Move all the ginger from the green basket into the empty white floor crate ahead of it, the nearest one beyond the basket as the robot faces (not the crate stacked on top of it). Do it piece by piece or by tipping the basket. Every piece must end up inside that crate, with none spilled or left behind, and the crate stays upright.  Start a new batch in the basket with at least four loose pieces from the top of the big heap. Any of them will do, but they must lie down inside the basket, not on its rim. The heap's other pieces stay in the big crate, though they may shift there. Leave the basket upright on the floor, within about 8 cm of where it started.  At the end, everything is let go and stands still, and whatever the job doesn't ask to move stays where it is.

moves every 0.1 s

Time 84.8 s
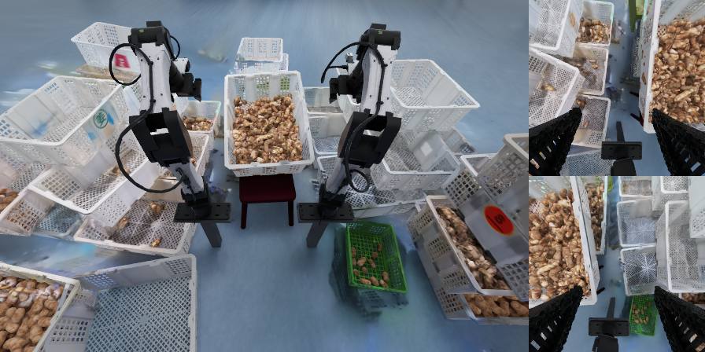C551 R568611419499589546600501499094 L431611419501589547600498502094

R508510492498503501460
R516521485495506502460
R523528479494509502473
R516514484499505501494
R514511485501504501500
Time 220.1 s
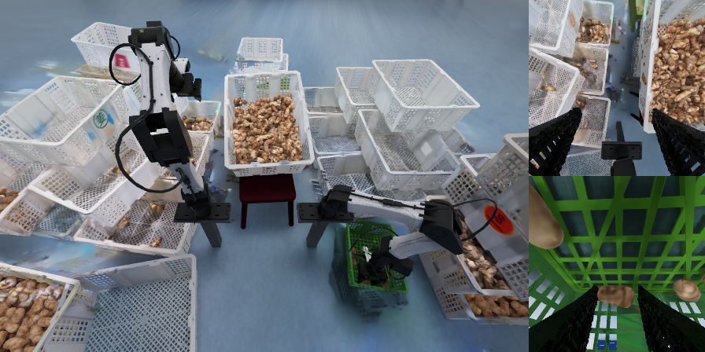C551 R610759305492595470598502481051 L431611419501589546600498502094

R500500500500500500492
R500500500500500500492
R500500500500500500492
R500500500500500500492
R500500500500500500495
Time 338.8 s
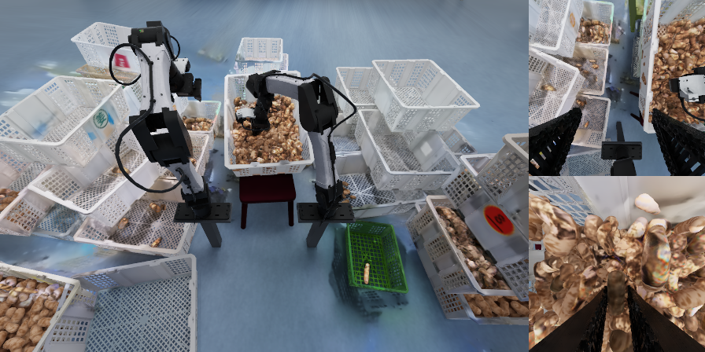C551 R488661434474597502482493598027 L431611419501589546600498502094

R500499500500499500492
R500499500500500500492
R500499500500500500492
R500499500500500500495
R500499500500500500495
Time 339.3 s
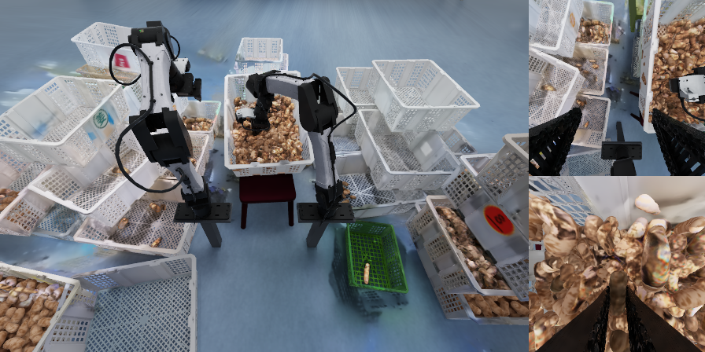C551 R488661434474597502482493598021 L431611419501589546600498502094

R500499500500500500506
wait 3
R499480501505500503500
R499460502510500506500
R500443503513500509500
R503429503516501511500
R511425502516502512500
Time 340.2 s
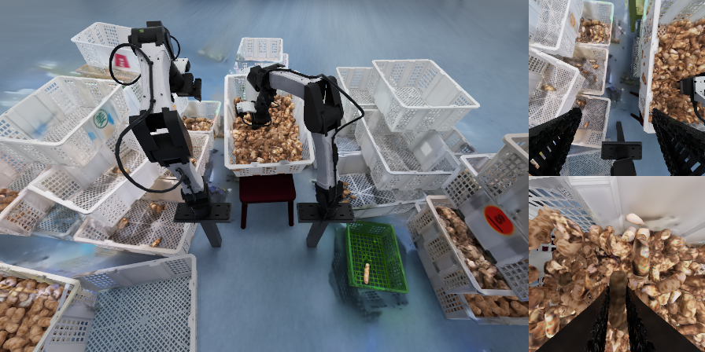C551 R488650434469594510482484597021 L431611419501589546600498502094

R518429500515503511500
R531447497509506507500
R540462495504507504500
R544474491500508502500
R535483490499505501500
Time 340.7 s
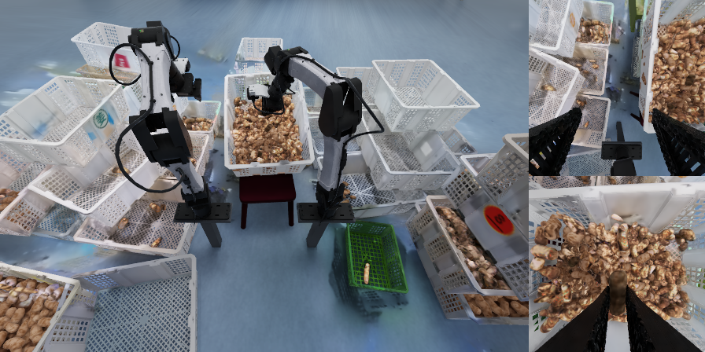C551 R500634434464591519493477597021 L431611419501589546600498502094

R535491485497505501500
R537496481495506500500
R544498479493507500500
R536496483495506500500
R534497481495506501500
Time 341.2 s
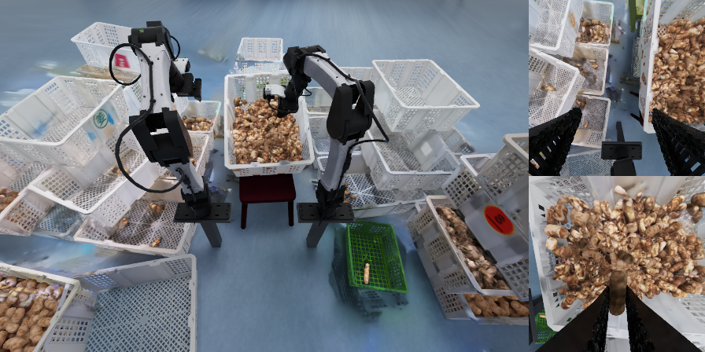C551 R515634430466593515503485599021 L431611419501589546600498502094

R535500478495506501500
R541503475493508500500
R533500479495506500500
R531501477495506501500
R532504475495507501500
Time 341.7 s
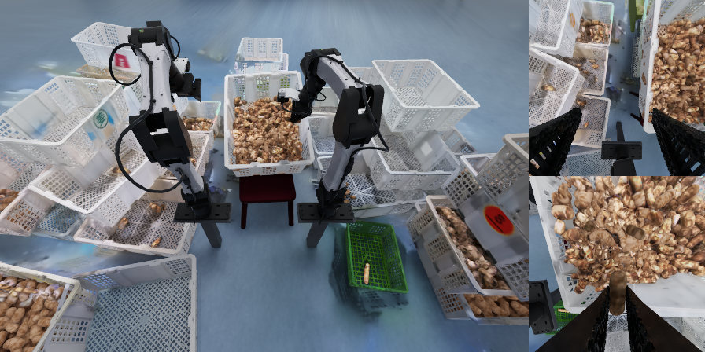C551 R528636424468594510514494599021 L431611419501589546600498502094

R539506472494509501500
R531503477496507501500
R529504476497506501500
R529507475496507501500
R535510471495509501500
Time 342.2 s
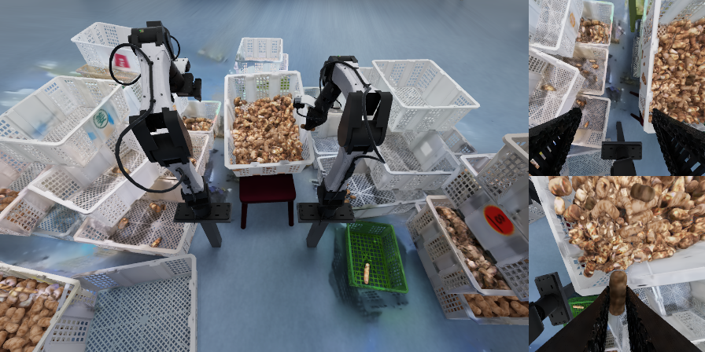C551 R542640417469595507527502596021 L431611419501589546600498502094

R528507476497507500500
R526509476498506500500
R527512475499507500500
R533516473498509500500
R527512479499507500500
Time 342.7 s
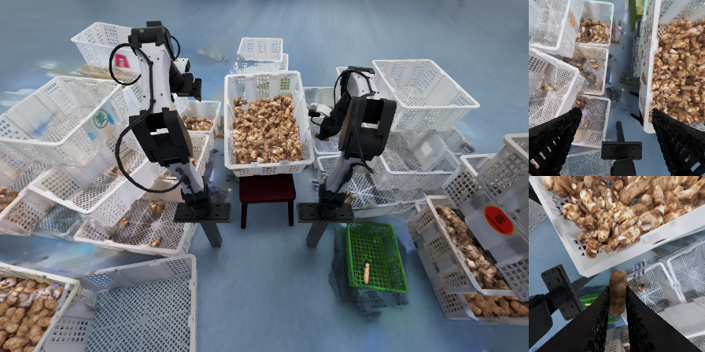C551 R554645410469595506540507591021 L431611419501589546600498502094

R525513481501506499500
R526517480501506499500
R531521478501509498500
R525516486503506498500
R525518488504505497500
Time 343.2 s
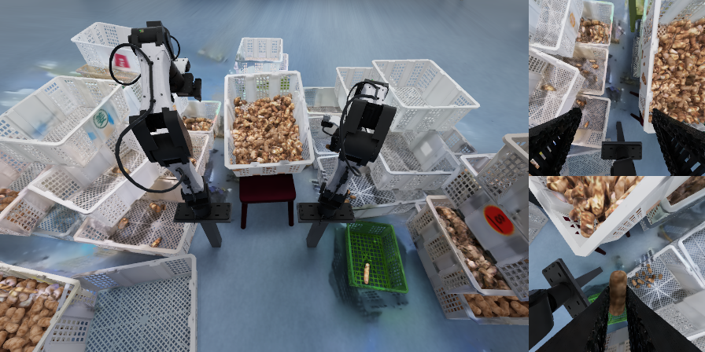C551 R566652401468595506552513584021 L431611419501589546600498502094

R527522487504506496500
R532527483503508496500
R526521488503505495500
R525523488503505495500
R526527487502505495500
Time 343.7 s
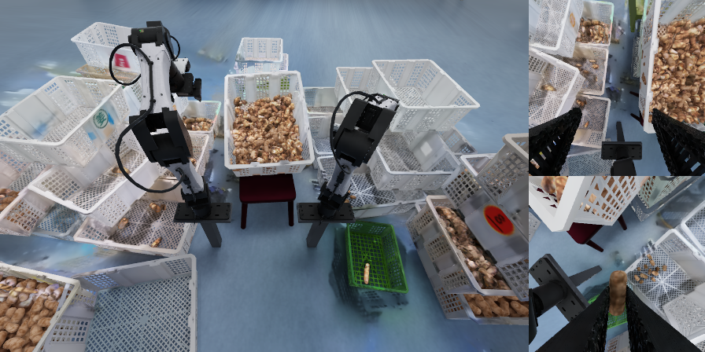C551 R575661395468594510562513577021 L431611419501589546600498502094

R530533481500507495500
R526527486500505495500
R524530485499505496500
R524533483499505496500
R526538478498507497500
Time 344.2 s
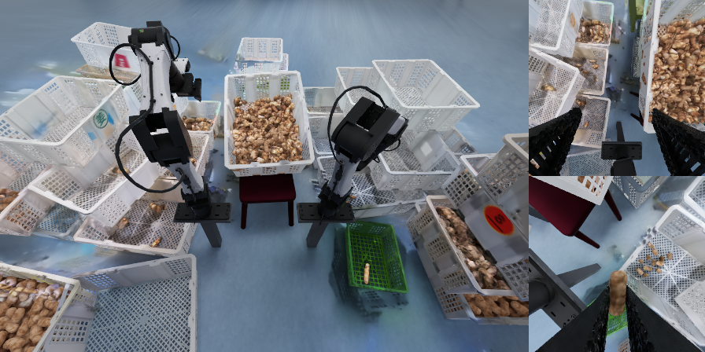C551 R583671389469594513572514568021 L431611419501589546600498502094

R522531482498505496500
R521532482499505496500
R521534480499505496500
R522539475498507497500
R518532480498505497500
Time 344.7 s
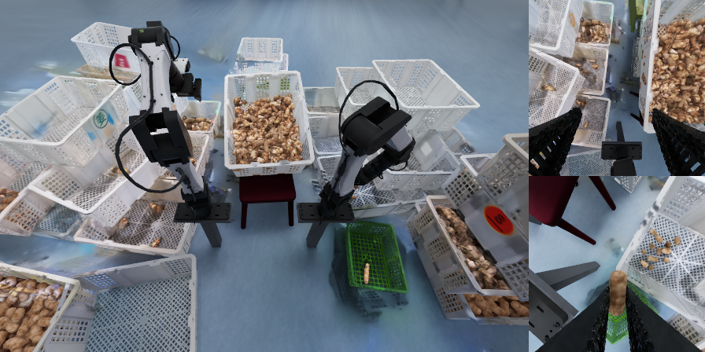C551 R590683381469594515579517559021 L431611419501589546600498502094

R518531480499505496500
R519533478499506496500
R519538473499508497500
R515532478498506497500
R517531479498505495500
